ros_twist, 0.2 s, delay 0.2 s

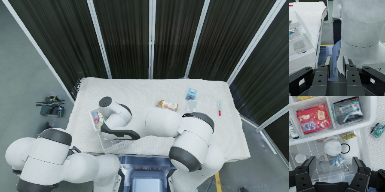R 269 190 225, 0 -1 -100, 21 -98 1, 60. L 77 380 189, -7 -89 -46, -100 8 0, 20. Camera -161 -24 1243, 56 3 -83, 3 -100 -2

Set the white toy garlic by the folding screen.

right_twist: {linear: {x: 0.001, y: -0.001, z: -0.004}, angular: {x: 0.02, y: -0.02, z: 0.01}}
right_gripper: {position: 0.060}
left_twist: {linear: {x: 0.000, y: 0.000, z: 0.000}, angular: {x: 0.00, y: 0.00, z: 0.00}}
left_gripper: {position: 0.020}
